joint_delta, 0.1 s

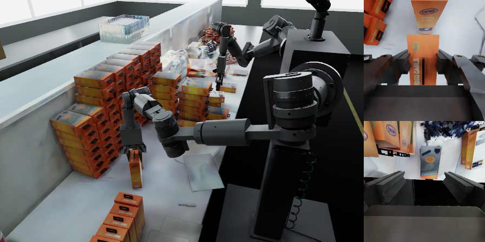R joints 124 -47 -81 -113 68 139 44, 333 -476 272, 2 1 -100, 0 -100 -1, 74. L joints 16 83 -16 -38 -79 70 20, 621 155 137, 7 -16 -98, -91 -41 1, 38. Camera 123 1049 942, 24 -82 -51, -96 -28 0

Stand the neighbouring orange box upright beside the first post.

L500500500500500500500496
